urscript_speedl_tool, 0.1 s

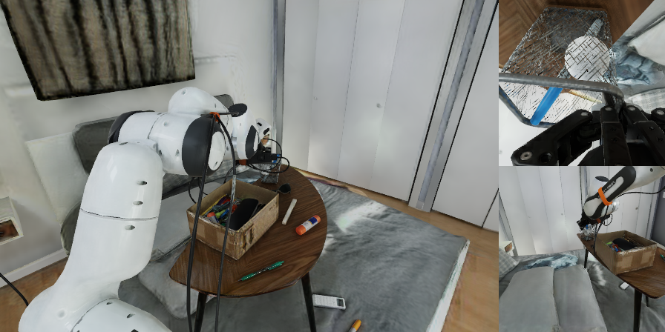R 21 496 1020, 21 81 54, -97 13 19, 5. Camera 590, -2 45 89, 100 5 0

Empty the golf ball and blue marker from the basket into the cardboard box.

speedl(in_tool([-0.014, -0.002, -0.080, -0.05, 0.04, -0.12]), a=5)
rq_move(254)
